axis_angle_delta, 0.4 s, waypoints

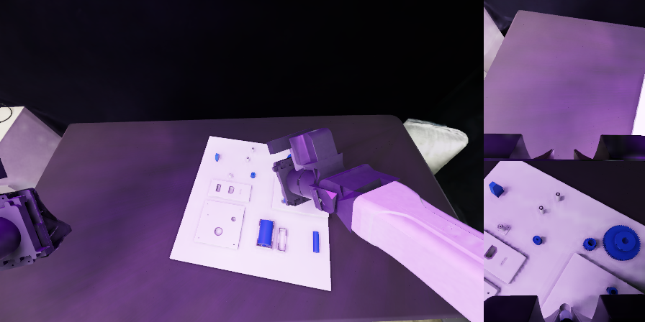R 400 -135 67, 53 15 -84, 29 -96 0, 14. L 319 313 182, 65 9 -75, 14 -99 0, 24. Camera 210 -1 554, 52 -5 -85, -9 -100 0

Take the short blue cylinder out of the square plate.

right position: 0.0 0.0 -0.2; rotation: 0.25 -0.48 0.84 0.4; gripper: 0.0
left position: 0.0 0.0 -0.1; rotation: 0.16 0.98 -0.13 0.3; gripper: 2.5
